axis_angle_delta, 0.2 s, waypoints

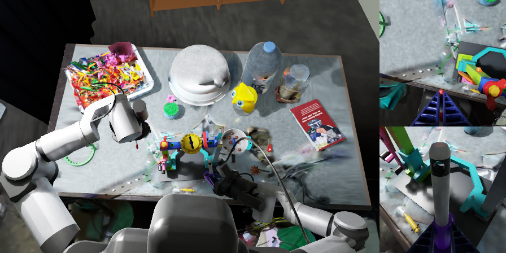R 353 -108 139, 49 62 -62, 71 -69 -13, 20. L 417 185 342, 22 6 -97, 30 -95 1, 6. Camera 39 -12 1326, 40 0 -91, 5 -100 2

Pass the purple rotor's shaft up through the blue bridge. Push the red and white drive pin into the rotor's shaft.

right position: 0.6 2.2 -0.8; rotation: 0.01 -0.74 -0.67 2.9; gripper: 0.5
left position: 0.0 0.0 0.0; rotation: -0.92 0.20 -0.33 0.2; gripper: 0.0
